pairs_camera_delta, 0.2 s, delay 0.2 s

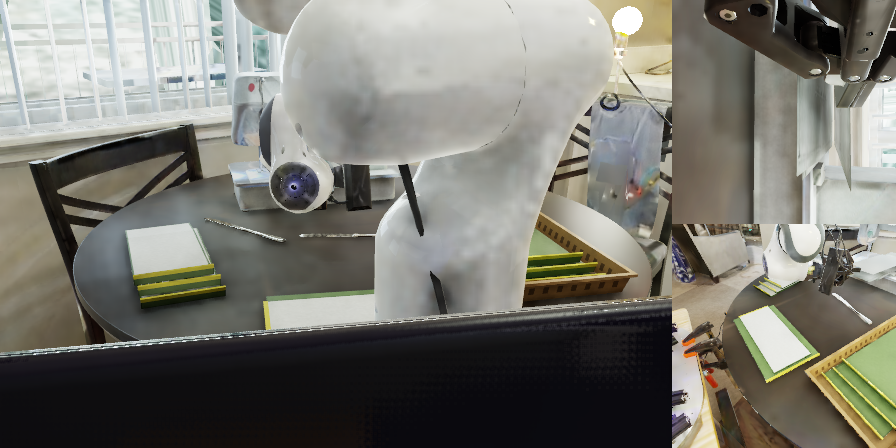R -28 -97 1207, 9 -13 99, -7 -99 -12, 2. Camera 433, 0 -94 -34

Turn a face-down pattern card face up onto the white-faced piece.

position x=+17 y=-25 z=-82 rotation rx=+4.4 ry=-0.4 rz=+1.4 grip=-2
